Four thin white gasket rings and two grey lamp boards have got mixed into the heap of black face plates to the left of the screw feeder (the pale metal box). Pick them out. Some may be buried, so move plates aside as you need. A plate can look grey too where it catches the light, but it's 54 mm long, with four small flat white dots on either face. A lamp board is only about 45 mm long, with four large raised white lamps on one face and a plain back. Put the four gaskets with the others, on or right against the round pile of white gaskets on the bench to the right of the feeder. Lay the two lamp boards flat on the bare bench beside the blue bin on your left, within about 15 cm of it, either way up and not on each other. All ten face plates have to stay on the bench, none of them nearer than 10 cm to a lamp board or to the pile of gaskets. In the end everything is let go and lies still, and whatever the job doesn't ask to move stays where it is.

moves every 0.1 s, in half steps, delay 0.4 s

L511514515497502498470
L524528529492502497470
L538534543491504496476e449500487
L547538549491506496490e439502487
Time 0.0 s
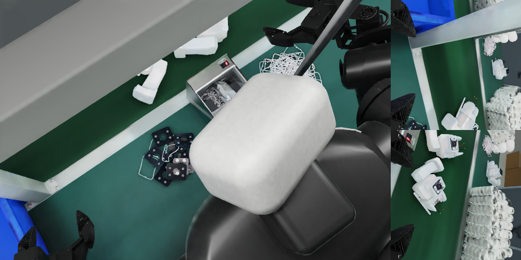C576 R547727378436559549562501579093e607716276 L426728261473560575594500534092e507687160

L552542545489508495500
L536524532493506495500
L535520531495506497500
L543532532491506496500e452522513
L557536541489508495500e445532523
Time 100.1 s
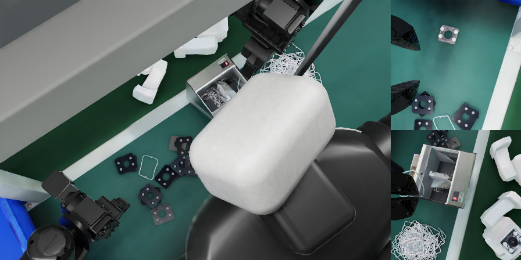C576 R536736342491599494564510576000e618650352 L451763257501600500564500577051e419656190

R541502528
R539506524
R552512531501500498500
R563516538
R540512523
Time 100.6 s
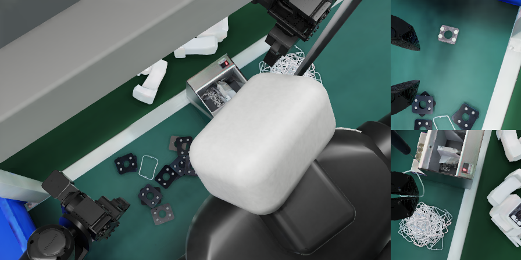C576 R549736350494600496565507576000e626649346 L451763257501600500564500577051e419656190

R539522522502502497500
R547534523
R558542525501502496500
R539528514
R529536508
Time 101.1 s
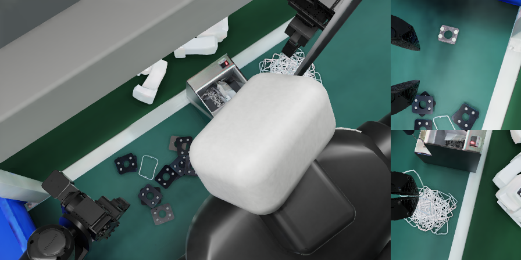C576 R561740357495600497565506576000e632648342 L451763257501600500564500577051e419656190

R532554510501500498500
R541564511
R527544504499500497500
R525544503501502496500
R524558507
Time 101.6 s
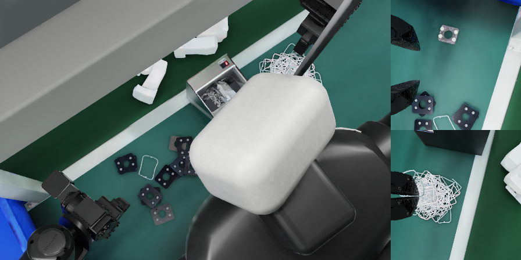C576 R571749362496600499565503576000e634649340 L451763257501600500564500577051e419656190

R529564503501500496500
R523562501
R514560497
R509542497
R506526495e496518502
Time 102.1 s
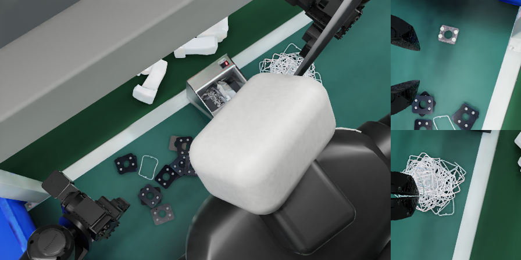C576 R578763365499600501566500575000e635651339 L451763257501600500564500577051e419656190

R501512498498500499514e498514499
R501506496498500499511
R498502499500500500509
hold
hold
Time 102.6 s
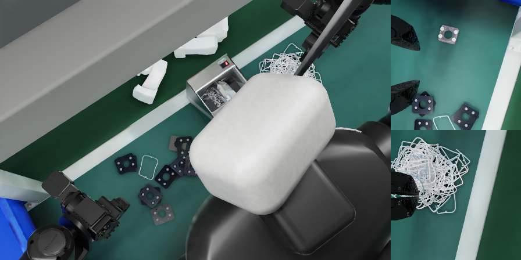C576 R580773365500600501566500575001e633654341 L451763257501600500564500577051e419656190

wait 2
R498482499
R498464499
R499444504
R501432506
R500442507
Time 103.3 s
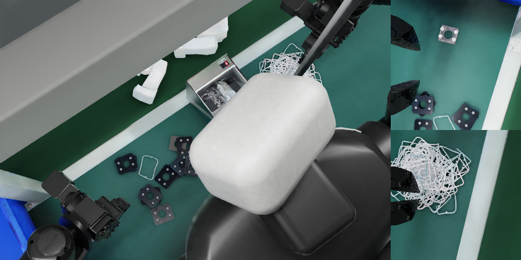C576 R580773364500600500566500575011e633654340 L451763257501600500564500577051e419656190

R498460506
R501480503
R501492503
hold
hold
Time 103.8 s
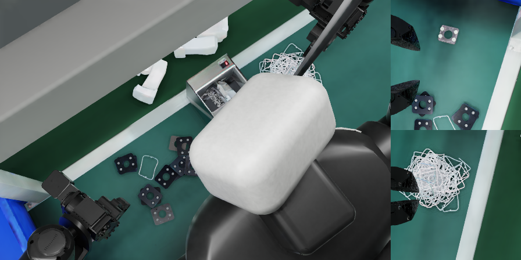C576 R580760364500600500566500575011e636651338 L451763257501600500564500577051e419656190

hold
R484488491499498502500
R466476482499496502500
R440462471498492503500
R422450461497488505500
R426454464498488506500
R437462469499492504500
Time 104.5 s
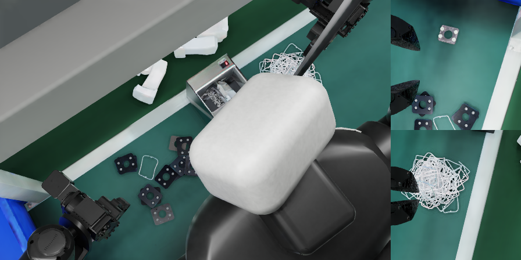C576 R578757363500600500565500576011e636650338 L451763257501600500564500577051e419656190

R442466472499494504500
R461478483501494503500
R459480482501494503500
R448474474498494503500
R438470467498492503500
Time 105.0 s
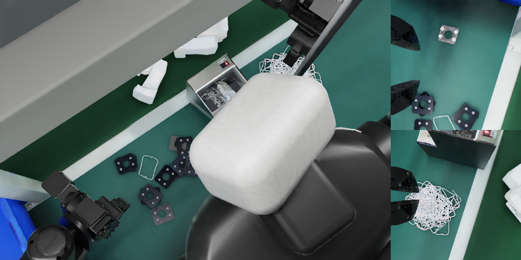C576 R562746354497600498560504580011e631651343 L451763257501600500564500577051e419656190

R459482482
R459486479499494502500
R448484474498494503500e466522518
R436482466499492504500e458524522
R458492476
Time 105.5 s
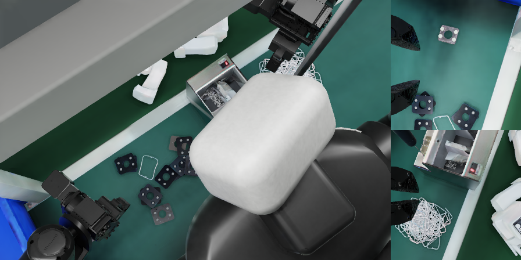C576 R550740348494600497555506583011e625652347 L451763257501600500564500577051e419656190

R456496475498494503500
R444496472498494503500
R434494465498492503500
R459498479
R460500477499496502500
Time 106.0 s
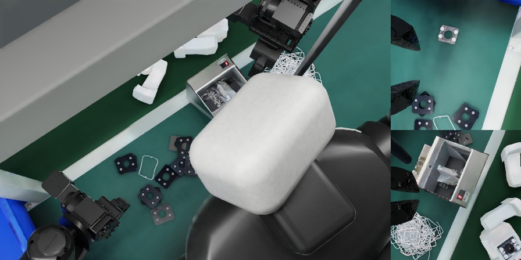C576 R538737342492600496551508586011e617656352 L451763257501600500564500577051e419656190

R448502469501496503500
R438500460501492503500
R460500473501494503500
R460502473501494503500
R448504467502494504500
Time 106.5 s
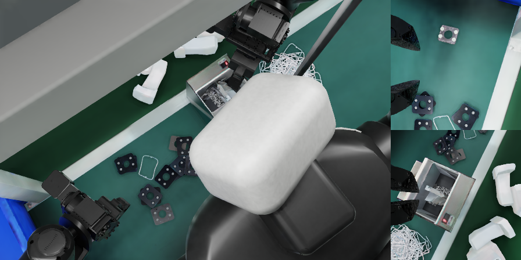C576 R525736335490599494547510588011e606659356 L451763257501600500564500577051e419656190

R439506458504494505500
R462506474e458492508
R464512471503494502500e457492507
R451518469507492505500
R444524457505492503500
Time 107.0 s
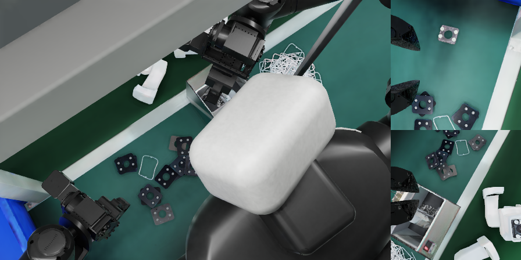C576 R511736327487599495542510590011e594662358 L451763257501600500564500577051e419656190

R466518472
R469524474502496501500
R459536472504494505500e454512493
R454544461504492505500e446516490
R473530476
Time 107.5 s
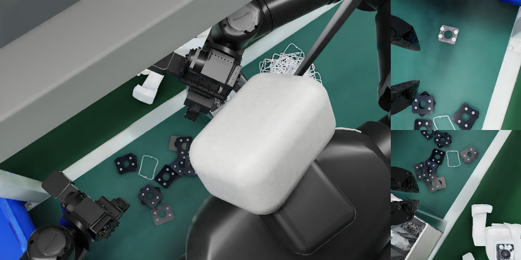C576 R500739319484599498537508592011e581664359 L451763257501600500564500577051e419656190

R473534476502496501500
R462546474502496504500
R460554466502494504500
R477536477
R476536479503496502500
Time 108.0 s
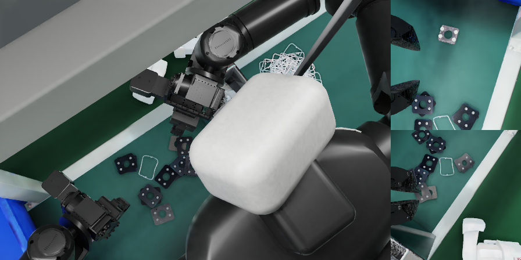C576 R490747312481598501533506594011e570668357 L451763257501600500564500577051e419656190

R463548477504494505500
R463556465502492504500
R479538478
R482534480502498501500
R477538484503498502500
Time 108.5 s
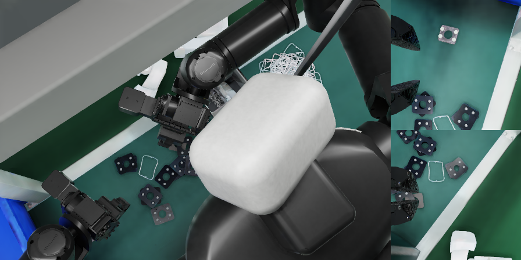C576 R481757307477597503528504596011e562674353 L451763257501600500564500577051e419656190

R482538480502496501500
R486530485
R488524489502498501500
R490518493e496520488
R496516495e501520488
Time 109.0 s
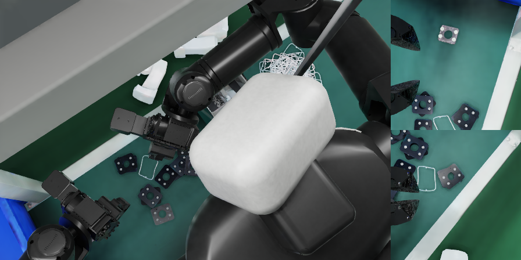C576 R475767302474596504525502597011e555679348 L451763257501600500564500577051e419656190

R498514496
R498514496
R498512496
R499512497
R498512496
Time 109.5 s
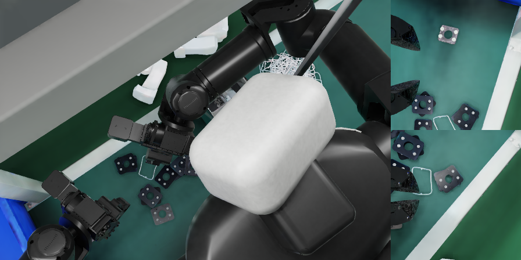C576 R472772300473596505524501597011e553683345 L451763257501600500564500577051e419656190

R498514496
R499508497
R501504498
hold
hold
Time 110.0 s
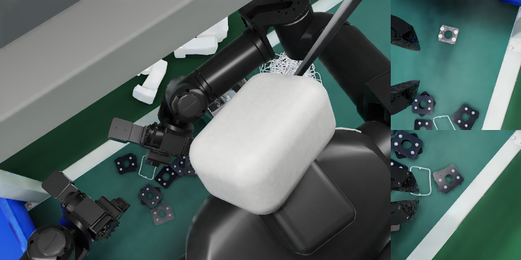C576 R472775300473596505523501597011e552684344 L451763257501600500564500577051e419656190

R496514499
R493528500
R494530498
R496528499
R496518499
R498512499e504514491
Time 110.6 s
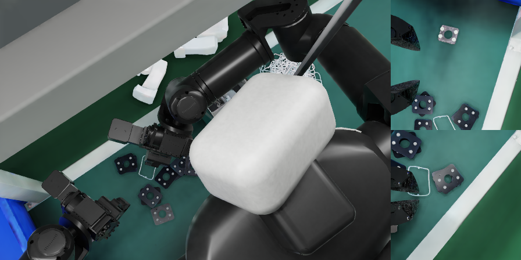C576 R471777300473596505523502597011e552685343 L451763257501600500564500577051e419656190

R498504499e505512493
hold
R500502500500500500489
R502502501500500500489
R502500501500500500495
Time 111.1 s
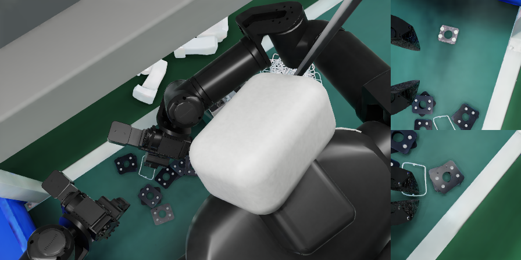C576 R470782300473596505523502597011e551687341 L451763257501600500564500577051e419656190

hold
hold
hold
R500486500
R500472500
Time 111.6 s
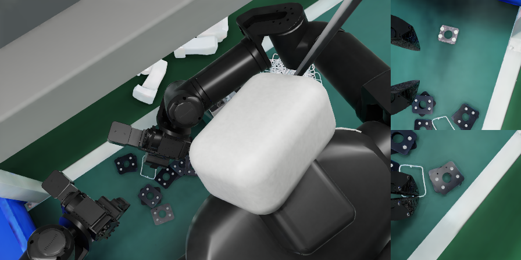C576 R470782299473596505523502597001e551688340 L451763257501600500564500577051e419656190

R496456502
R496450502
R496458502
R497468501e506500502
R499482502e504506498
R497494498
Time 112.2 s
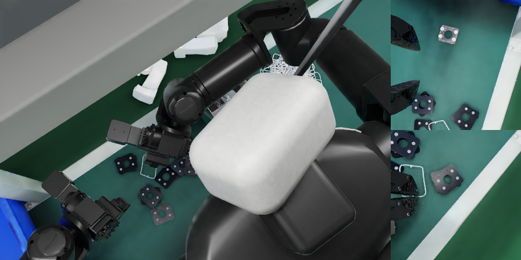C576 R471776299474596505523502597001e551686342 L451763257501600500564500577051e419656190

hold
hold
hold
R512482508
R525466517499500497500
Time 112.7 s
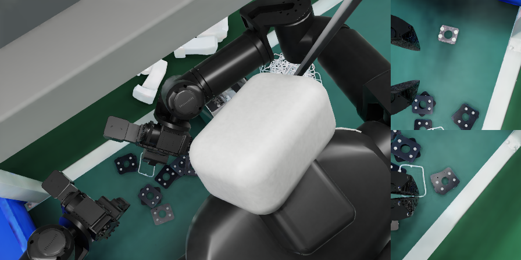C576 R470771300473596505523502597001e553685343 L451763257501600500564500577051e419656190

R541440533498500496500
R551422542496500495500
R557412548496500495500
R557410548496500495500
R560414551498500496500
R562420555498500496500
R558440550
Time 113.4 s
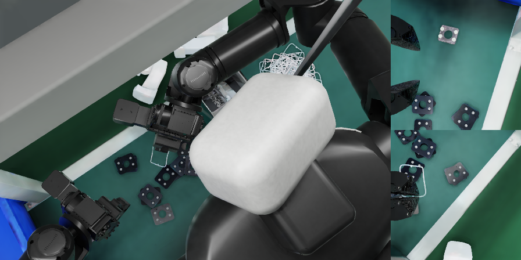C576 R481758306478598502523504597001e561679350 L451763257501600500564500577051e419656190

R550456547499500497500
R552464538498500496500
R530474528
R534484528498500499500e534468507
R550486534496498495500e547466506
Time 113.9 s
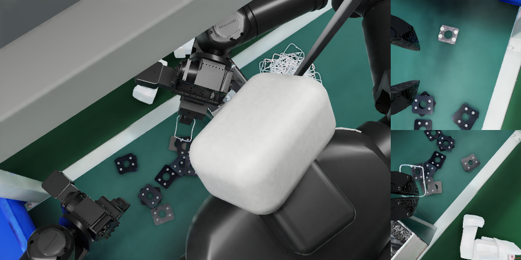C576 R497740318483598498523506597001e576666358 L451763257501600500564500577051e419656190

R558484547
R536490529
R537494528498502499500
R550496534498500496500
R558496547498500496500
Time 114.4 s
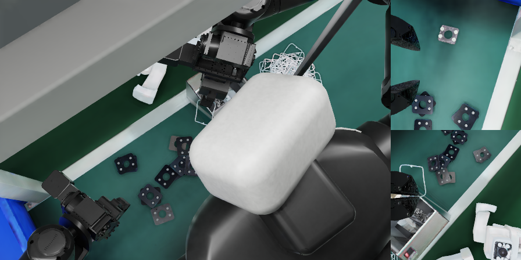C576 R509735326486599496522507597001e587659360 L451763257501600500564500577051e419656190

R536496532
R535496534499502497500
R548498536
R557500548502502497500
R537500530
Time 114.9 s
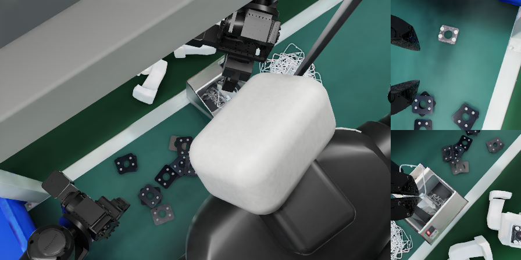C576 R521734333489599494522509597001e598656359 L451763257501600500564500577051e419656190

R537500528
R551502535501502498500
R559502545502502497500
R538502529
R536506529501502498500
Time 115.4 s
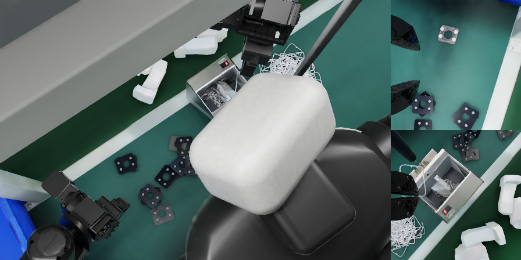C576 R533733343491599494522508597001e607654356 L451763257501600500564500577051e419656190

R548514536502500497500
R556516543
R535510526
R533522523501502498500e522490489
R540536527502500497500e523492487
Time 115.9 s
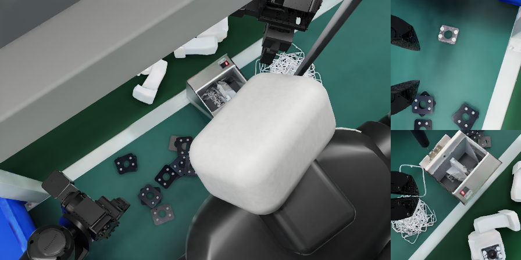C576 R545735351494600495522506597001e616654353 L451763257501600500564500577051e419656190

R548542533
R529528518
R522536510502500497500
R520554514
R528566512501500496500
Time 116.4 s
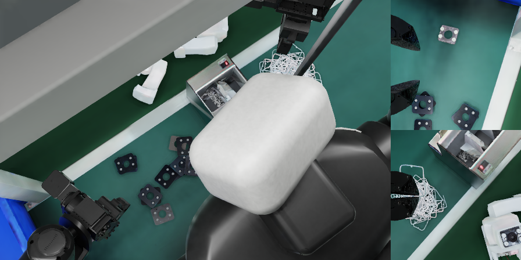C576 R556741360496600497523504597001e622653349 L451763257501600500564500577051e419656190

R521544505
R517546504
R515560513501500498500
R523568509
R514564500
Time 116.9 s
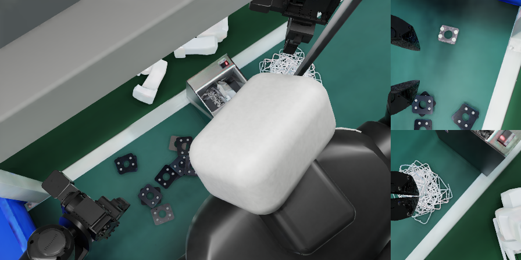C576 R563753365498600499523501597001e625656347 L451763257501600500564500577051e419656190

R510560500499500497500
R505542496
R499526497
R497512501500500500514
R498504499500500500511e498492503
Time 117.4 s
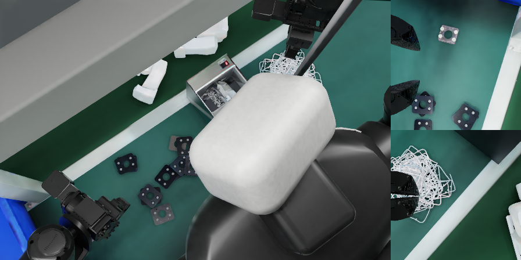C576 R567768368499600500523500597001e625659346 L451763257501600500564500577051e419656190

R498500499500500500508e501490503
hold
hold
hold
hold
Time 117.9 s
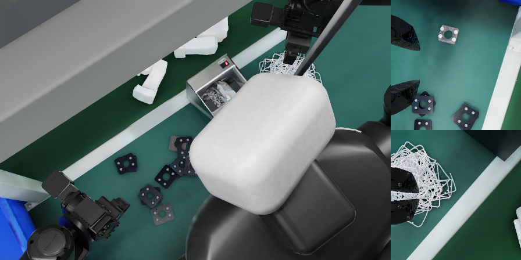C576 R567772367500600499523500597010e623661347 L451763257501600500564500577051e419656190

R500484500
R500468500
R498442503501498503530
R495424504501498503530
R494420505502500501521
R493426507503500502507
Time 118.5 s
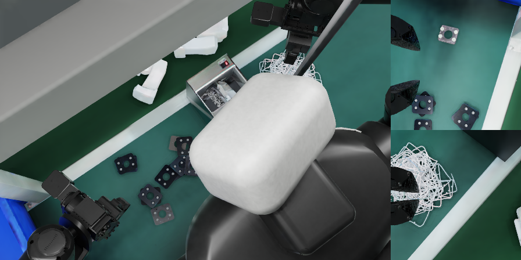C576 R567770367501600499524500597011e623660347 L451763257501600500564500577051e419656190

R494444505
R495462504
R497482501
R499494502
hold
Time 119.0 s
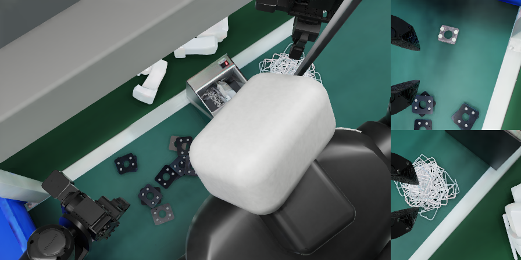C576 R567753367500600499523500597040e626654346 L451763257501600500564500577051e419656190

hold
L516504516499508502500
L532508531498514503500
L546512543499522502500
L549514548497526501500
L548514550496524502500
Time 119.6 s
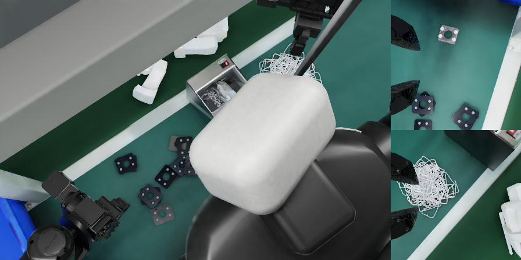C576 R567750367500600500523500597040e627653346 L452763258500600500564500576051e419656192

L549514553496524502500
L550514554497524501500
L549514556499526502500
L532508534499516502500
L534508535497516501500
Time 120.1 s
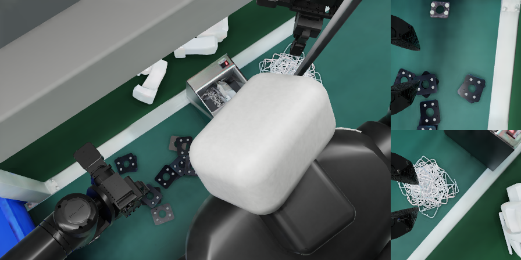C576 R567750367500600500523500597040e627653346 L462766269498600497578503563051e415663211

L540512544496520502500
L551512557498526503500e526506607
L531508536499516502500e517494575
L530508535499516502500
L537512542496520502500
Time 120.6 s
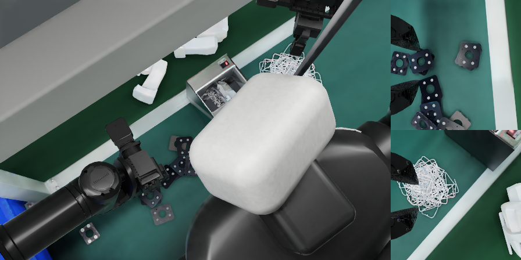C576 R567750367500600500523500597040e627653346 L473769280496600495588506548051e416669232

L549512556498526503500
L529508539501516503500
L526506532499512502500e529488556
L528508534497514501500e534484560
L527506535499516502500
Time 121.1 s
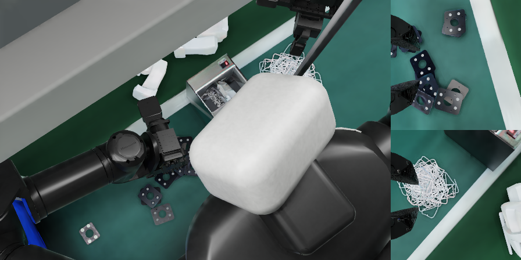C576 R567750367500600500523500597040e627653346 L483771291494600494595508530051e423670252

L519508525498512503500
L518506520499510502500
L513504513499506502500
L509504511500504500500
L509504511500506500500
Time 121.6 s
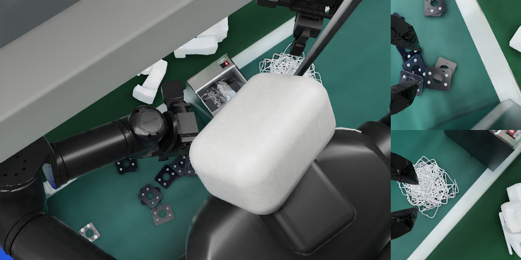C576 R567750367500600500523500597040e627653346 L491773299492599493598509518051e431669266

L510502510e514492519
L509502508499504502500e513492516
L504502508
L504504508500504500500
L507502507
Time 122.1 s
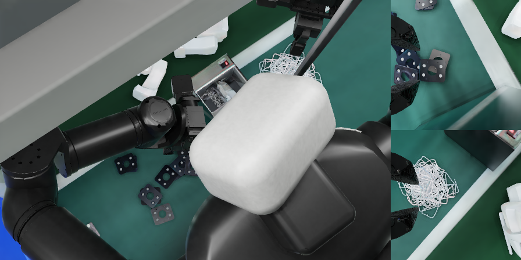C576 R567750367500600500523500597040e627653346 L494774302491599493599510512051e435669270

L505502506
hold
hold
hold
hold
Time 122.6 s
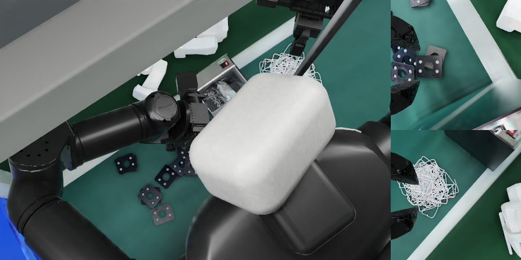C576 R567750367500600500523500597040e627653346 L495774304490599493599510510051e438668273

L501512498
L499526497
L496530495
L496526492
L498518496
L497512498
L498506499e500514493
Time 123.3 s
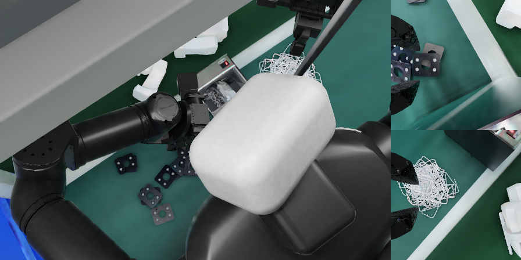C576 R567750367500600500523500597040e627653346 L495777305491599494599510510051e438670273

L497504498e498512492
L498502499500500500482
L496500502502500501482
L499500502502500501486
L500500500500500500490
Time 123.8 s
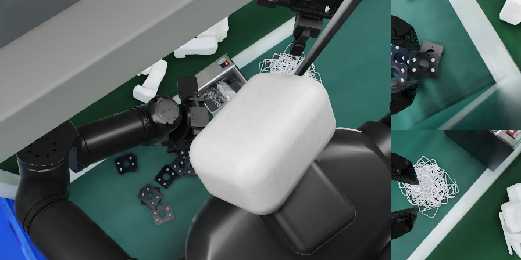C576 R567750367500600500523500597040e627653346 L495781304490599494599510509051e439672273

L500500500500500500490
L500500500500500500490
L500482500
L500462500
L499458504
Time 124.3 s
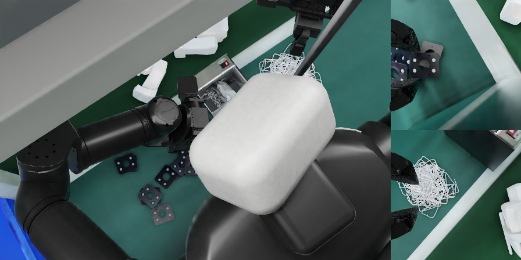C576 R567750367500600500523500597040e627653346 L495781304490599494599510509044e439673272

L499462504
L499478502
L501492503
hold
hold
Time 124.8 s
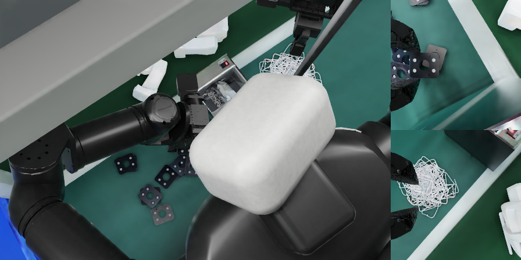C576 R567750367500600500523500597040e627653346 L495775304490599493599510509044e437670272

L482496495501500498490
L462494488502500497490
L441498484505500493490
L433504478506500492490
L435506478503500495490
L441518479503500495490
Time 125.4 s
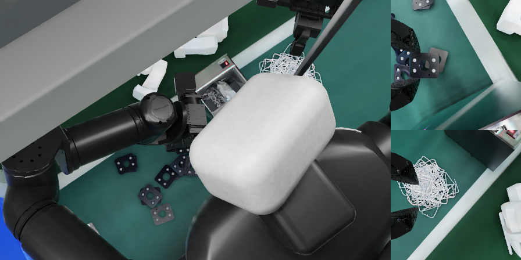C576 R567750367500600500523500597040e627653346 L493772303491599494599509509044e434668270

L442530482503500492490
L455526481
L471526490501498498490
L487532494
L490528490
